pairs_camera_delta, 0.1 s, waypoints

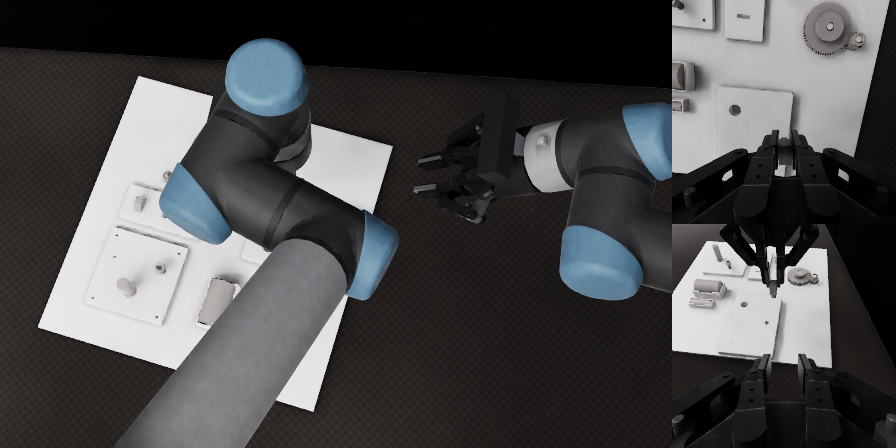R 117 -58 1020, -69 8 72, 17 -95 28, 27. L -64 -59 1062, 0 28 96, 19 -94 27, 11. Camera 1111, 0 -28 -96

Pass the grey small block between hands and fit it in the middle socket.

R: position x=+0 y=+0 z=+0 rotation rx=-0.3 ry=-0.2 rz=+0.4 grip=+1 | L: position x=-30 y=-2 z=+11 rotation rx=-0.9 ry=+3.3 rz=+18.0 grip=-11
